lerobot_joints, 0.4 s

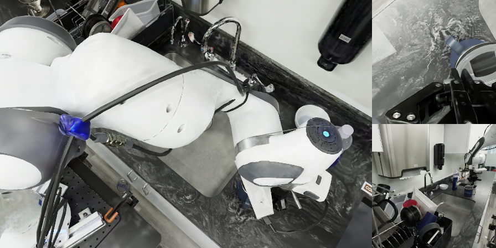R joints -28 31 -17 -106 7 132 -15, 444 -439 135, -9 1 -100, 57 82 -5, 8. Camera 176 -387 899, 34 29 -89, 64 -77 0
{"j1.pos": -28.3, "j2.pos": 31.0, "j3.pos": -16.8, "j4.pos": -106.2, "j5.pos": 6.9, "j6.pos": 131.9, "j7.pos": -14.6, "grip.pos": 10}

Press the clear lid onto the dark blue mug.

{"j1.pos": -29.1, "j2.pos": 31.5, "j3.pos": -15.8, "j4.pos": -106.6, "j5.pos": 8.6, "j6.pos": 135.3, "j7.pos": -15.9, "grip.pos": 0}
